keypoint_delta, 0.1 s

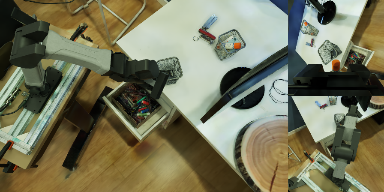R 13 890 362, 53 82 23, -38 47 -80, 22. Camera 1031, 0 96 29, 100 0 0

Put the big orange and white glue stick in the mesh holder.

R545456512527479480558452509
